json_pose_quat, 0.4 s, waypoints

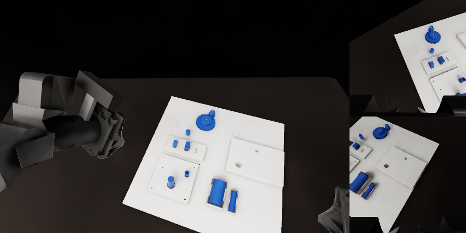R 250 -324 136, 62 15 -77, 21 -98 -2, 28. L 422 108 131, 57 -45 -69, -64 -76 -3, 31. Camera 175 -36 559, 59 0 -80, 0 -100 -1
{"right": {"position": [0.250, -0.324, 0.136], "rotation": [0.046, -0.936, -0.097, -0.336], "gripper": 0.028}, "left": {"position": [0.422, 0.108, 0.131], "rotation": [0.122, 0.861, -0.321, 0.376], "gripper": 0.031}}

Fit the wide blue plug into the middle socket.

{"right": {"position": [0.248, -0.334, 0.138], "rotation": [0.049, -0.921, -0.118, -0.368], "gripper": 0.029}, "left": {"position": [0.403, 0.120, 0.137], "rotation": [0.142, 0.856, -0.347, 0.357], "gripper": 0.030}}
